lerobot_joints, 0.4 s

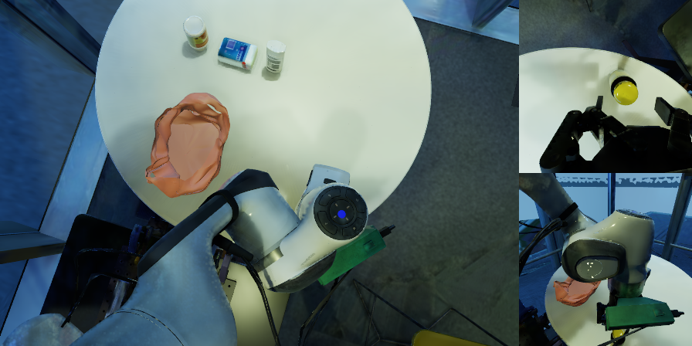R joints -32 2 -6 -146 -2 146 -83, 355 -280 132, -2 0 -100, -74 68 1, 78. Camera 315 -186 921, 14 4 -99, 30 -95 0
{"j1.pos": -31.7, "j2.pos": 2.1, "j3.pos": -6.3, "j4.pos": -145.8, "j5.pos": -1.8, "j6.pos": 145.8, "j7.pos": -83.1, "grip.pos": 89}

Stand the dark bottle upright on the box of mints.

{"j1.pos": -32.1, "j2.pos": 1.3, "j3.pos": -6.8, "j4.pos": -146.0, "j5.pos": -1.4, "j6.pos": 145.8, "j7.pos": -81.1, "grip.pos": 89}
